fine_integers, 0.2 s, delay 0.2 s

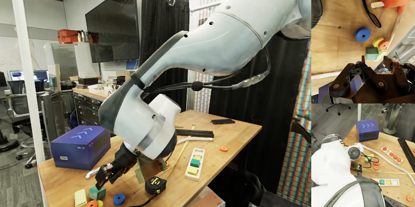R 546 313 60, 43 42 -80, -27 90 33, 49. Camera 127 471 426, 71 -66 -24, -68 -73 -3
54594,31257,5970,-2542,25763,5417,4918

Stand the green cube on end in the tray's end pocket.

56282,32851,3277,-2650,25860,5701,4943
